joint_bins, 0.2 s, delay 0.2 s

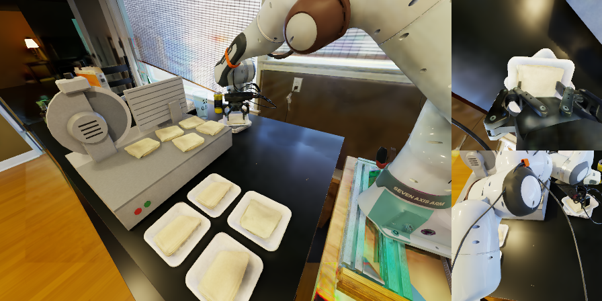R joints 4 52 -29 -83 29 125 19, 672 -215 50, -4 2 -100, 79 62 -2, 84. Camera 198 494 473, 50 -63 -59, -80 -60 -4

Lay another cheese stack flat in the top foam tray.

128 128 128 128 128 128 128 241
